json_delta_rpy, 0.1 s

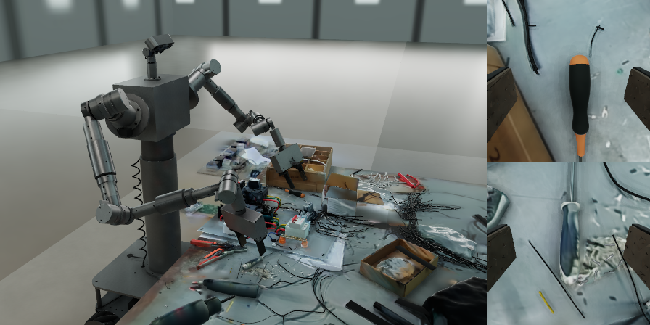R 505 -342 73, 14 32 -94, 92 -39 1, 78. L 516 268 74, 48 -7 -87, -45 -88 -18, 78. Camera 937 -1615 865, -32 88 -34, 94 34 0

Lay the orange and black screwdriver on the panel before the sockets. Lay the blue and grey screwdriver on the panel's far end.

{"right": {"position": {"x": -0.5, "y": -0.5, "z": -3.9}, "rotation": {"roll": 0.1, "pitch": -0.1, "yaw": -0.4}, "grip": 0.91}, "left": {"position": {"x": -0.8, "y": 0.1, "z": -3.4}, "rotation": {"roll": 1.4, "pitch": 3.4, "yaw": 0.7}, "grip": 0.92}}
